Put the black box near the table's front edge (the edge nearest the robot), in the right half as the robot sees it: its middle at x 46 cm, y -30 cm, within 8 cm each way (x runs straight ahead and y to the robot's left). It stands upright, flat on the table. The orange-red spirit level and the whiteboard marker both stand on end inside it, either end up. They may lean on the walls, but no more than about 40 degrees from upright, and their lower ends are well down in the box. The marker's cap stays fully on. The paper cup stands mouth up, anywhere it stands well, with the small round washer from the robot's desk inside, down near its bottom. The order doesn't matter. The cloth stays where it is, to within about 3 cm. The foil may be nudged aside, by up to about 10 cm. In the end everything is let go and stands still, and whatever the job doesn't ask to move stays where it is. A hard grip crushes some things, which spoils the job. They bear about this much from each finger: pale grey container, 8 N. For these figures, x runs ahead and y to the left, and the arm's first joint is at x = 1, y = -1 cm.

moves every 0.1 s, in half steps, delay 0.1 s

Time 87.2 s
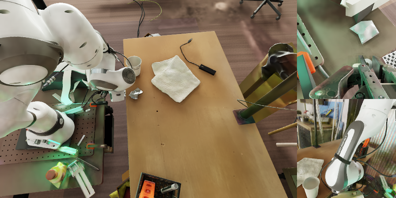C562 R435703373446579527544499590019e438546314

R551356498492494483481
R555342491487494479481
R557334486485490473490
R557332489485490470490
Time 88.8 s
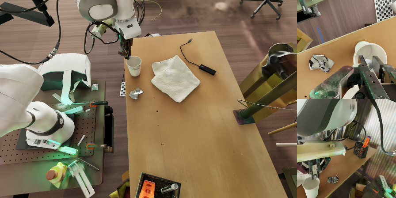C562 R479645385498600501525500597019e382534332

R534524520
R520514514
R510506510
R506502506
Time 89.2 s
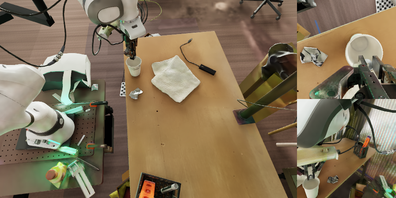C562 R484649387501600500524500597019e389533332

R504502501
hold
hold
hold
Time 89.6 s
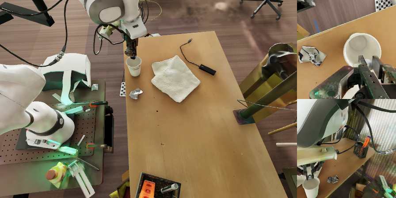C562 R484649388501600500523500597019e390533332

hold
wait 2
R496514499
R493528499
R492552497
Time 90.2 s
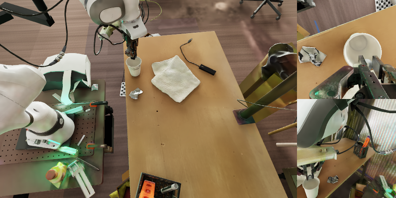C562 R484650388500600500523500597019e392533331

R492574494
R493582493
R493580496
R494566500
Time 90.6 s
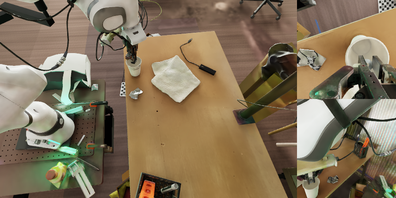C562 R484657387501600498522501598019e397533330

R494552506506504503490
R493538507506504503490
R493530507506504503490
R491522506
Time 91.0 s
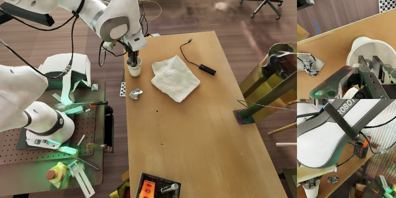C562 R484664387500600499522501597019e407533324

R491516503
R492512500
R493510499
R494508497
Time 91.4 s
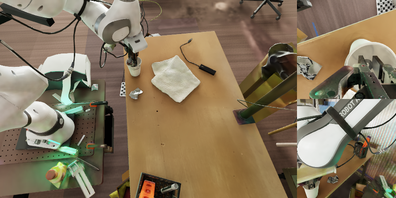C562 R484665387499600501523499597019e411534322

R494508497
R494508497
R494508497
R494506497
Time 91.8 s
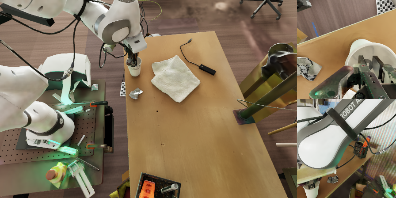C562 R484665387499600501524499597019e411534322

R497502500
hold
hold
hold
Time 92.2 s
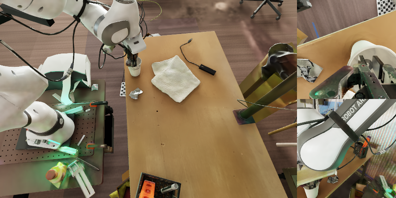C562 R483666387499600501524499597019e410534322

R500498500499498499514
R501498499499500499508
R503498497499500499508
R503498497
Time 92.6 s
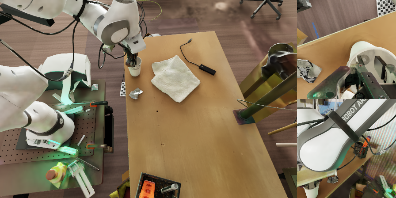C562 R483666388500600501523499597026e410534322

hold
hold
hold
R501500496
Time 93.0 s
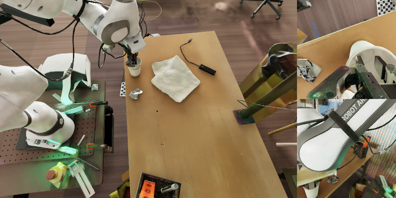C562 R483666388500600501523499597026e410534322

hold
hold
R500494497
R499488499
R499476499
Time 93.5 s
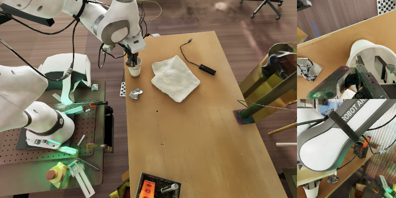C562 R483666387500600500524500597026e409534323

R497466500
R496446499
R494428497
R496406499497494503500
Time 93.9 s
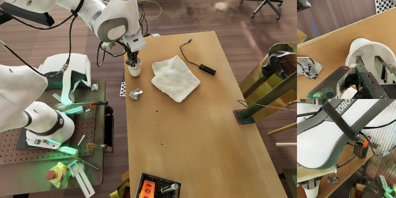C562 R483662387500600501526499597026e403533327

R497392500499494501500
R496394501499494501500
R493402501500494503500
R490426501501494504500
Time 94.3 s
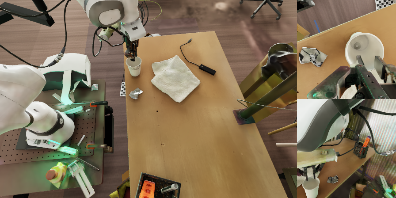C562 R484648387502600500526500597026e389534332

R487444501501494507500
R487468501503494509540
R487486501504496510540
R487496504506496511540
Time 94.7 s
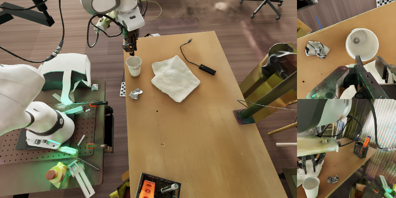C562 R485640387505600498525501597034e382535334

R487500504506496511540
R487500504506494511539
R489500506506494511530
R491500506503496509520
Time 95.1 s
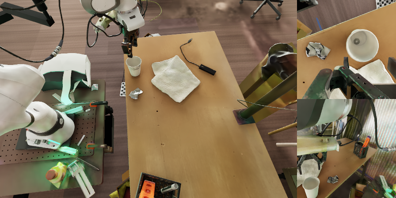C562 R483640387502600499525500597076e382535334

R496498504503496506511
R500500503
hold
R504502499
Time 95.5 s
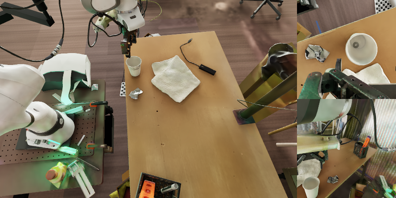C562 R483639387500600500523500597087e382535334

R504502501
R503502503
hold
hold
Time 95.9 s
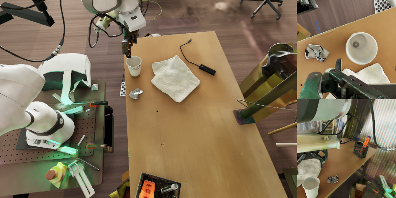C562 R483639387500600501523500597087e383534334

hold
hold
hold
hold
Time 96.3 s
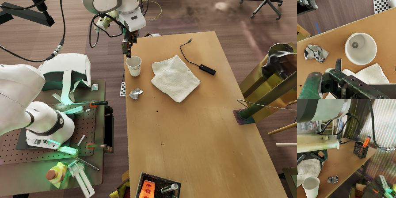C562 R483640387499600501523499597087e383534334

hold
hold
hold
hold
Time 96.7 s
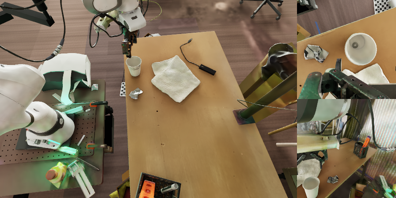C562 R483640387499600501523500597087e383534334

hold
hold
hold
hold
